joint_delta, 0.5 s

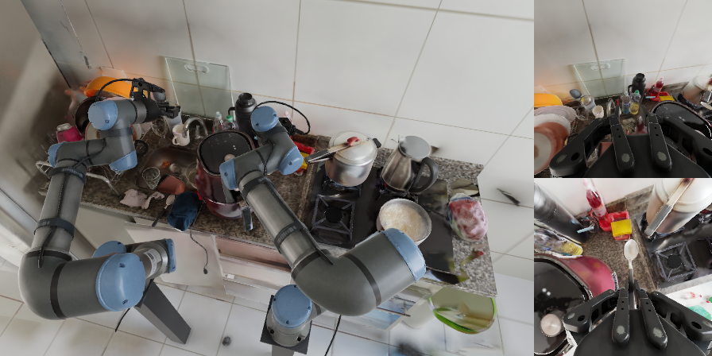R joints -46 -76 -109 -75 75 62, 445 -154 316, 30 -7 -95, -34 -94 -3, 12. L joints -67 -59 -121 -39 62 19, 482 234 468, 82 -15 -55, -18 -98 1, 43. Camera -301 -312 1227, 59 15 -79, 25 -97 0

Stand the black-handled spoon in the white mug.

R504404788240562607488 L300574429617563400501
